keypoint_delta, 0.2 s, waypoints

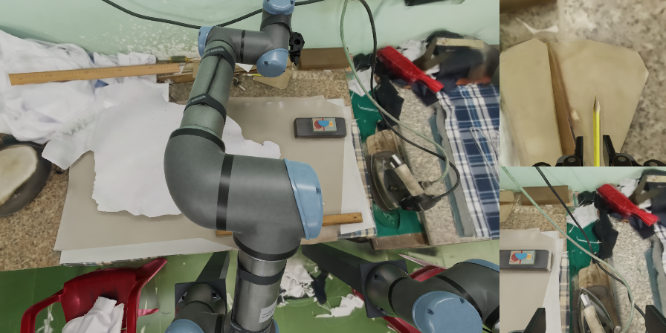R 528 329 127, -2 87 48, 100 0 5, 88. L 92 712 523, 1 99 12, -4 12 -99, 21. Camera 748, 4 98 20, 100 -4 0

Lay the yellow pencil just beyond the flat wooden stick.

L502504498500499504500501496
